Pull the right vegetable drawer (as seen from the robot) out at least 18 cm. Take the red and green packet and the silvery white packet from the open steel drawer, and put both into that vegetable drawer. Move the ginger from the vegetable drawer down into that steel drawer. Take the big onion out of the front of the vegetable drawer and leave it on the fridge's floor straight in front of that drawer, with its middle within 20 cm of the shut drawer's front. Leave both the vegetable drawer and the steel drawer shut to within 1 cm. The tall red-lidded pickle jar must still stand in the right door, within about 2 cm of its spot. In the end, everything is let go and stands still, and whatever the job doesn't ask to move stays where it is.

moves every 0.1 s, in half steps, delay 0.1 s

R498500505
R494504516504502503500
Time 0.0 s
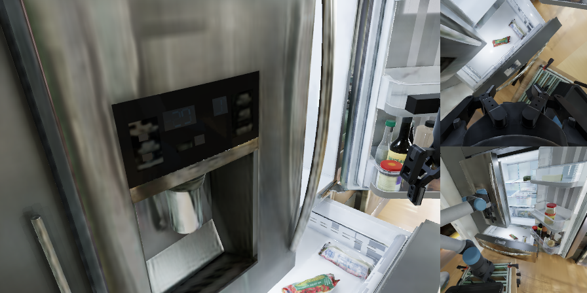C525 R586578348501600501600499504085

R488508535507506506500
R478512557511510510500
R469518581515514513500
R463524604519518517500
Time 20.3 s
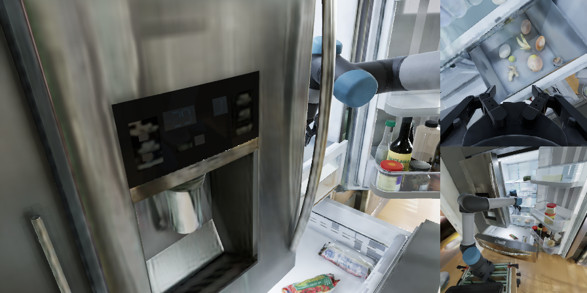C525 R543595444482596520596513524085

R488490512497488488500
R488490512497488488500
R490490511498490490500
R491492509498492492500
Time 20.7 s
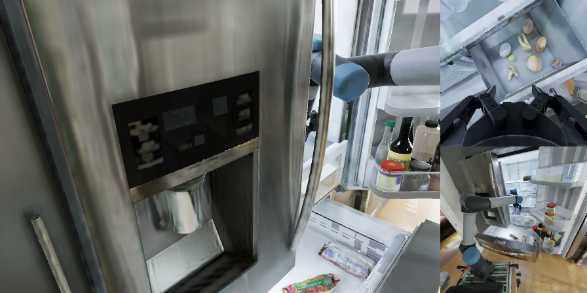C525 R542595445486597517595509529085

R491492509498492492500
R491492509499492494500
R491492509499492494500
R491492509499492494500
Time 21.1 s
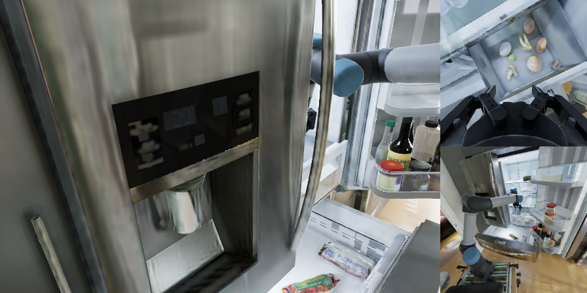C525 R541594445488598516595506532085

R493492508499494494500
R493492508499494494500
R493494508499494494500
R493494508498492492500
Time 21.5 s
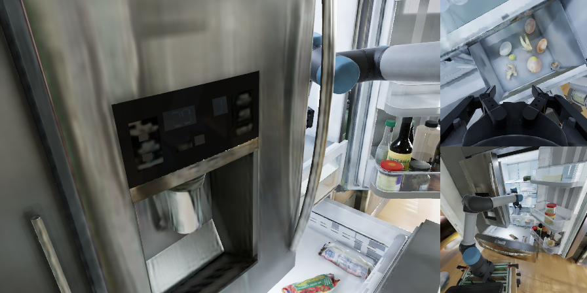C525 R541594446490598514594504534085

R492494511498492492500
R492492511498492492500
R493492508499494494500
R494494507500496496500
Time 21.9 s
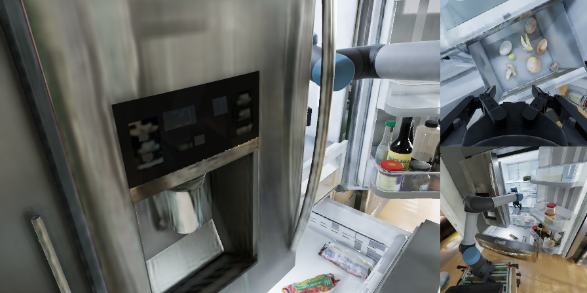C525 R540594447493599513593502536085

R495494504
R495494504
R497496504
R497496504
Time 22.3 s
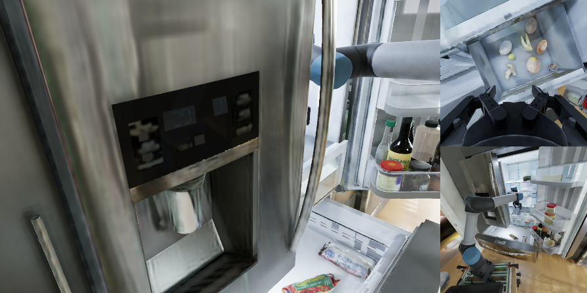C525 R540594447494599513593501537085

R499496503
hold
hold
hold
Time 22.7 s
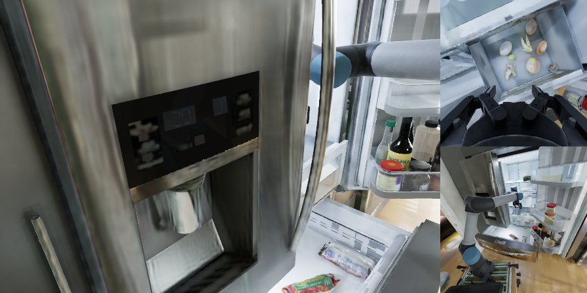C525 R539593448495599513593500538085

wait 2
R492560506492500502500
R477692517474498506500
R467818515455498508500
R473792513460498508500
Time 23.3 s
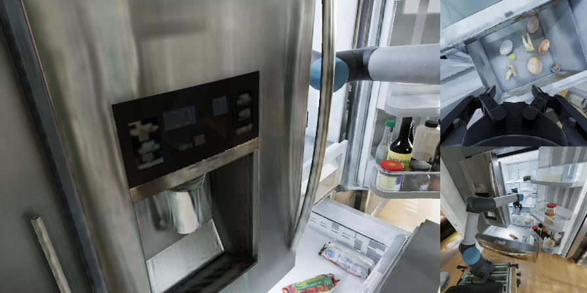C525 R538601449494599510592502538085

R482726504469498506500
R489698494473500504500
R495632494482500504500
R497592495487500501500
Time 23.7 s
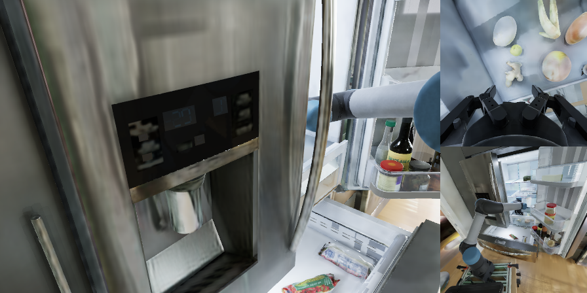C525 R535631450491599495592510538085

R500556496492500502500
R501530497
R502518499
R502510499
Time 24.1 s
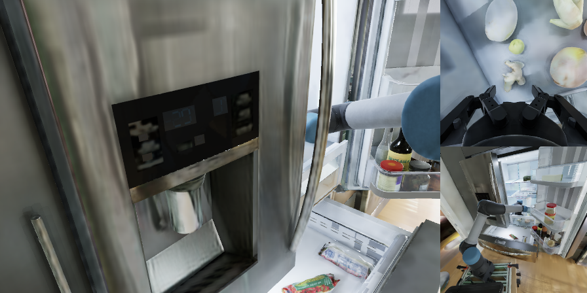C525 R535640449490599491592512538085

R502506499
hold
hold
hold
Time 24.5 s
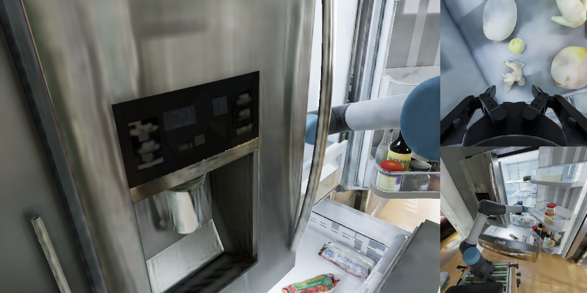C525 R535641449490599490592513538085

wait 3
R500506500
R500514500
R500516500
R499520498500502500500
R499524498
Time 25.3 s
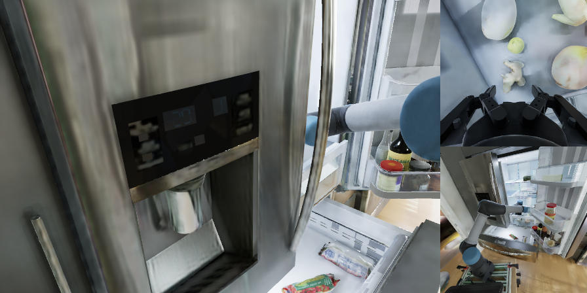C525 R535642449490599490592513538085

R499524498
R497524499
R496524497
R496522497500502500500
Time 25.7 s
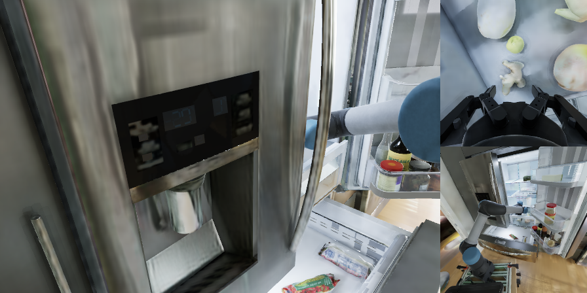C525 R535644449490599490592513537085

R496522497
R496518497
R496516497
R496514497
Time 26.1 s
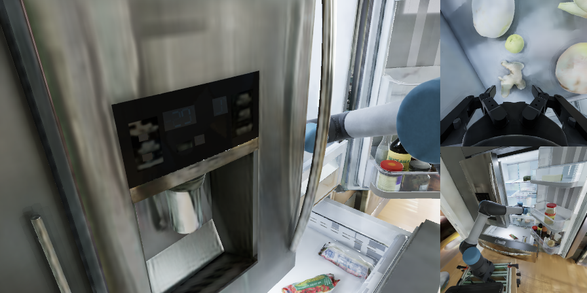C525 R535647449490599491592513536085

R496514497
R496514497
R496514497499502498500
R496512497
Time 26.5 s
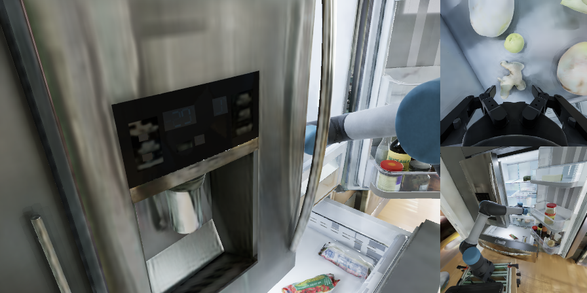C525 R535648449490599491592513536085

R496512497
R496510497
R496510497
R496510497
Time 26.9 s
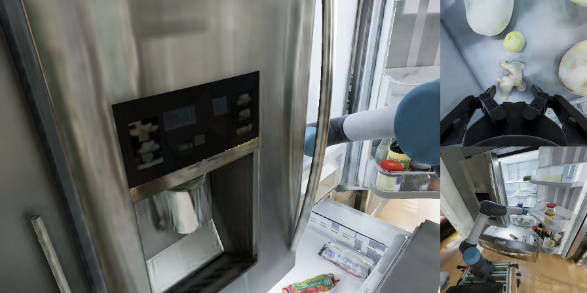C525 R535649449490599490593512535085

R496510497
R496510497
R496510497
R497508499500500500460
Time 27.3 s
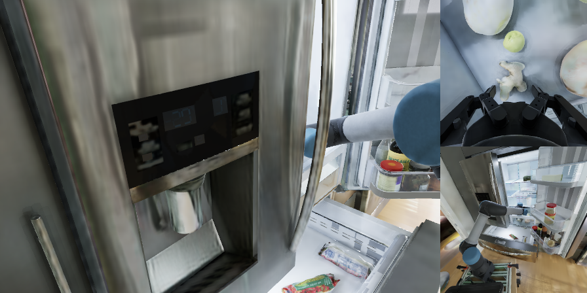C525 R535650449490599490593512535085

R499506498500500500460
R499504498500500500460
R499502498
R499500498498500501460
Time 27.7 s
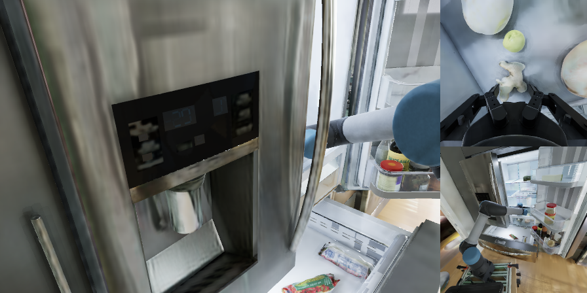C525 R534651448490599491593512535065

R497500499498500501460
R499500498498500501460
R497498499500500500460
R500498500
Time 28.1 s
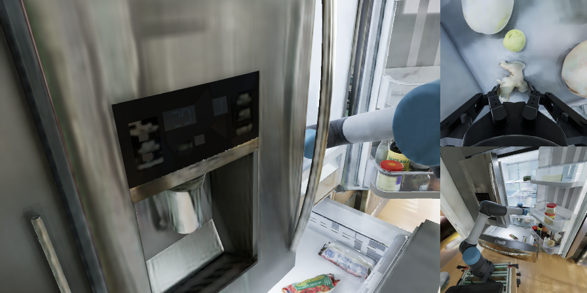C525 R534651448490599490593513535061

hold
R490438507503502501490
R472300511506510508490
R472302511508510507490
R462184500510514513490
R471242496510512511490
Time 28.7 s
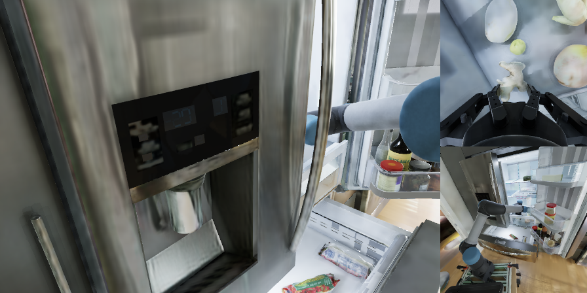C525 R533641449489599491593514534061

R479300492508508507490
R484308485508508507490
R490364487507506506490
R493400490504504505490
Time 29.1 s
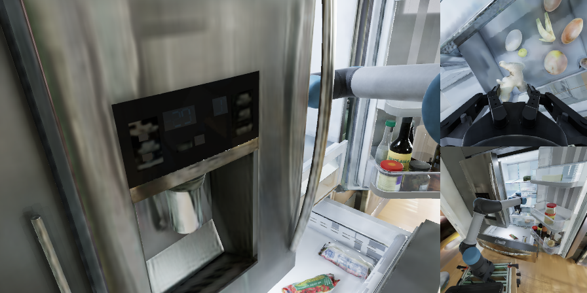C525 R529611448485599495594516529061

R495434494
R496460497
R497472499
R497480499
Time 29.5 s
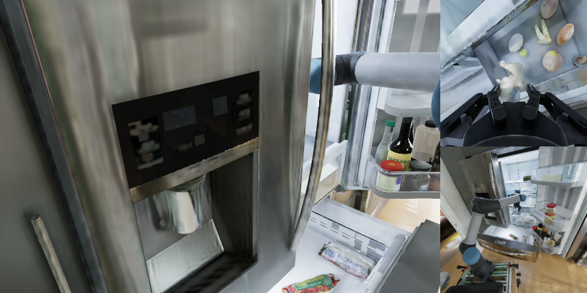C525 R529603447483599495594517528061

R500484500
R500490500
R500494500
hold
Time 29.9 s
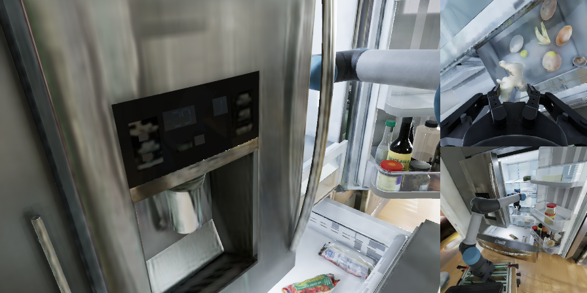C525 R529600447483598496594517528061

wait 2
R500504500
R500504500
R500504500
R500504500
R500504500
R500504500
R504504500
R516500497501506502490
R536496492503512505490
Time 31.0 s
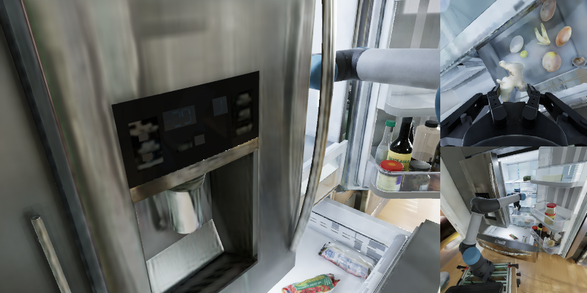C525 R529600447483598497594518528061

R559490485505520511490
R582484477505528515490
R603482465508534521490
R616482450508540523490
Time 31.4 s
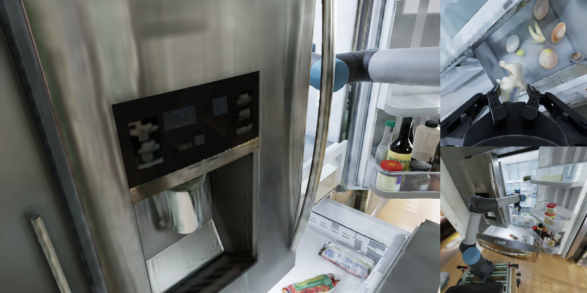C525 R534599446479598499595520522061

R626486434510542526490
R628490420510544526490
R627496407510544526490
R619502400508542527490
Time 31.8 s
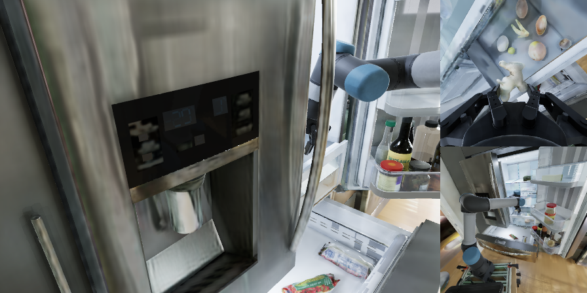C525 R549598439470595507595530507061

R607508399509540524490
R592512404508534523490
R575512416507528519490
R555510434505522515490
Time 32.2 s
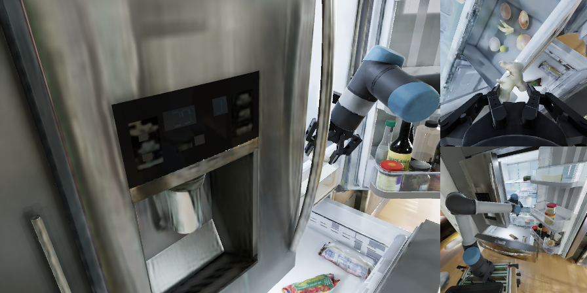C525 R562598427462591516592539493061

R535506457502514510490
R521504475503508505490
R511502486
R506500493
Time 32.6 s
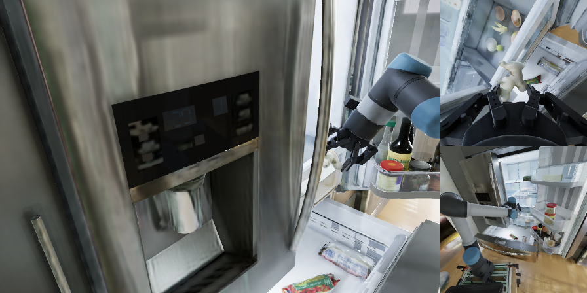C525 R567599421459589521589544487061

R503500496
hold
hold
hold
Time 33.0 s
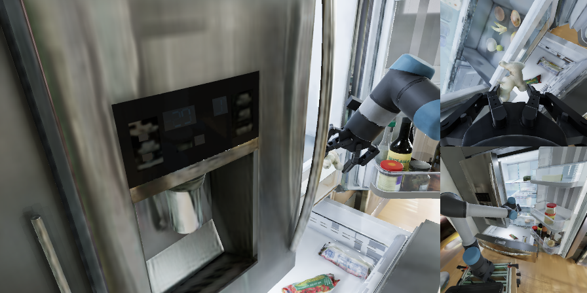C525 R567600420459589521589544487061

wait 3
R503512505
R508548516498502501490
R516602530499504503490
R527660538500504504490
R538710538500506504490
R547742529501506506490
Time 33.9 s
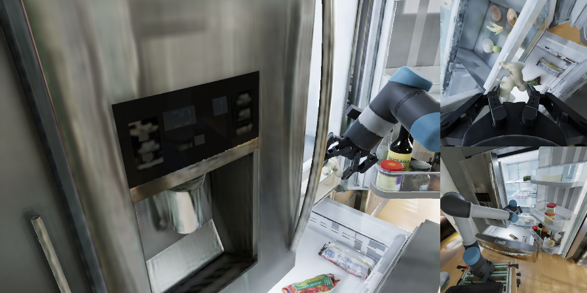C525 R569609424459588522588545485061

R539696517500506504490
R540696501500506504490
R541684488500506504490
R538672478500506504490
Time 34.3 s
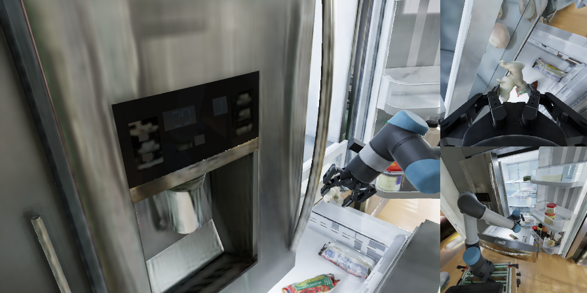C525 R574634426457587524587547483061

R531640477
R522596481
R511560486
R507534492
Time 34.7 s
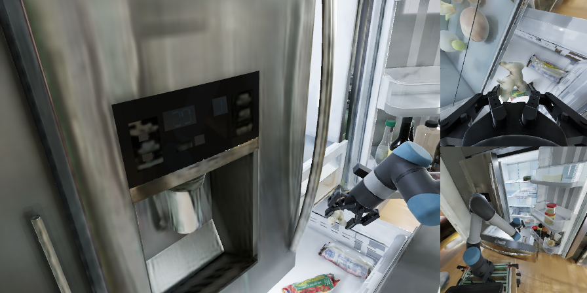C525 R578650424456587525586548482061

R502518495
R501512497
R501508497
R499506498
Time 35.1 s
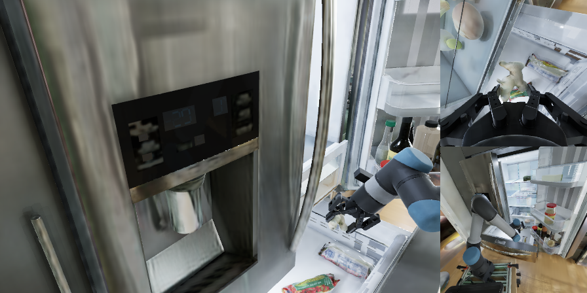C525 R578654424456586525585549481061

R499504498
hold
hold
hold
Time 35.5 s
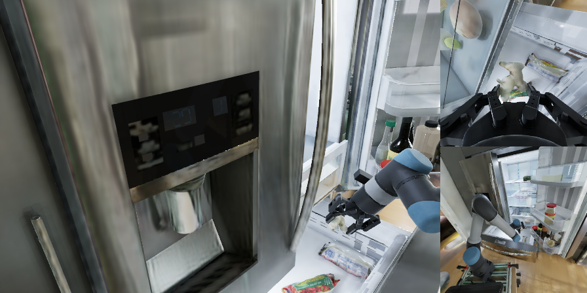C525 R578655423456587524585548481061

hold
R493512508
R475550527
R448606549
R421662562503502501490
R403706561
R399720548504504503490
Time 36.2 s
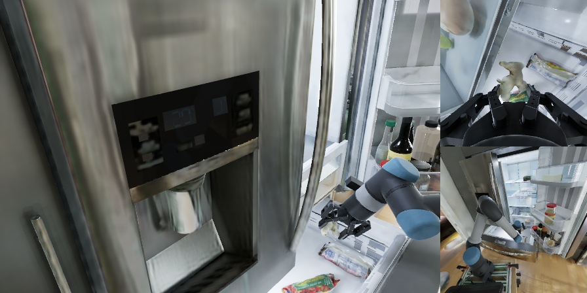C525 R573665428456587524585549481061

R415690531
R440636517
R464584508
R480544505
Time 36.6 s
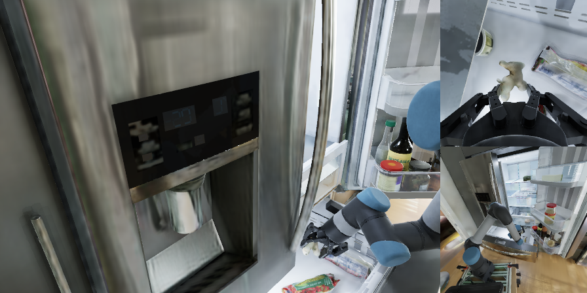C525 R563688432456586526585550481061

R491520504
R495508504
R497502504
R497500504
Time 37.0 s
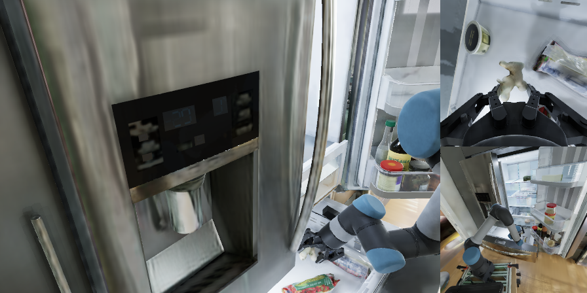C525 R561692432456586526585550480061

hold
hold
hold
hold
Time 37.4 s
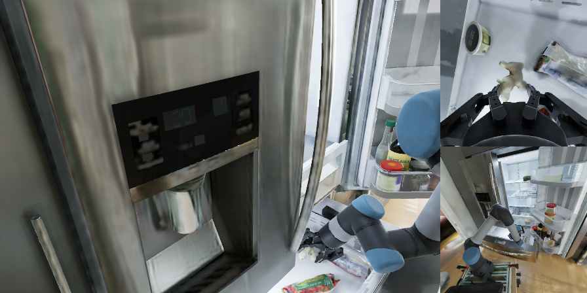C525 R561692433456586526584550480061

hold
R498504501
R497508504
R495512504
R494516505
R491518504
R489520505
R493514503500500500525
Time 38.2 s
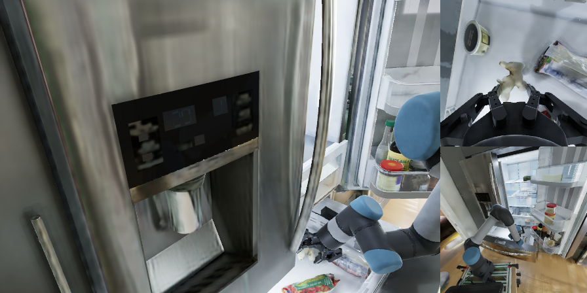C525 R560694433456586526584550480061

R495510503500500500525
R498506501500500500525
R500502500500500500525
R505494497500500500518
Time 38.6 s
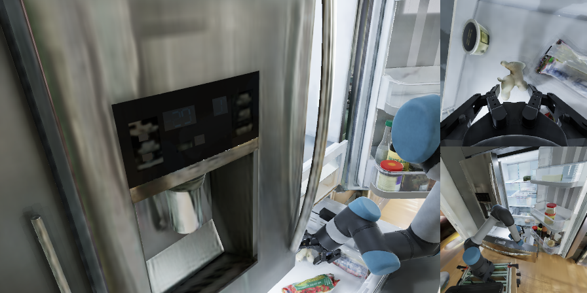C525 R560695434456586526584550480074

R508484494
R514476491
R517468490
R519464489
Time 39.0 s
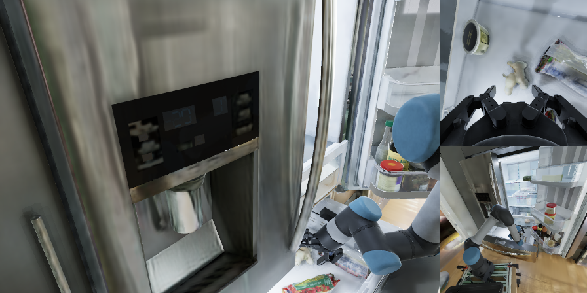C525 R560695433456586526585550480085

R519462489
R519462489
R519460489
R521460488
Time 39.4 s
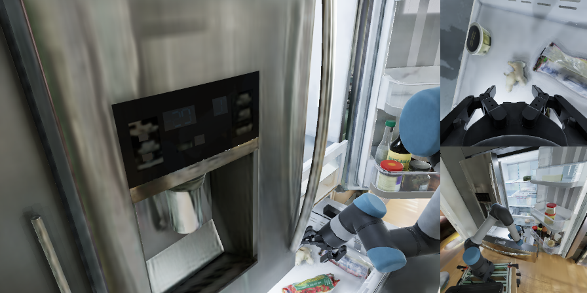C525 R562690432456586526585550480085

R521460488
R521460488
R521460488
R515468491
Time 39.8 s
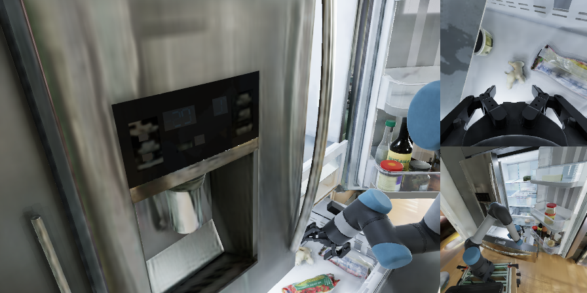C525 R564686431456586526585550480085

R512478492
R508486494
R505490496
R503492496
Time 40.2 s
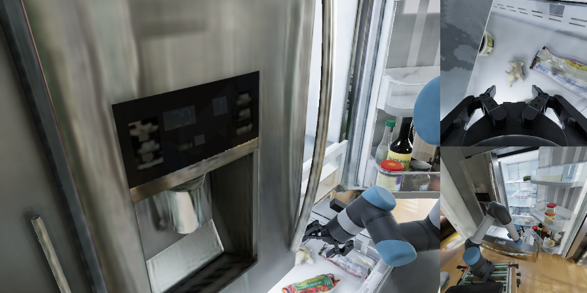C525 R566684430456586526585550480085

R504494498
R502496499
hold
hold
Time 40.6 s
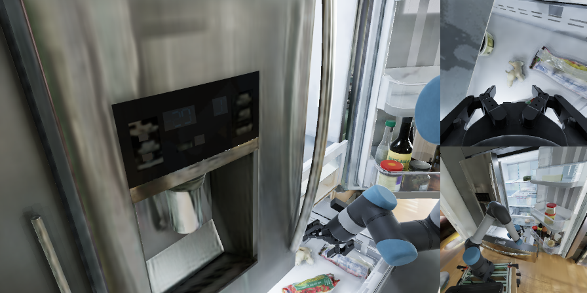C525 R566683430456586526585550480085

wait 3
R502502499501500497500
R507502501502494495500
R517506503506486489500
R526508503510476480500
R538510506513466472500
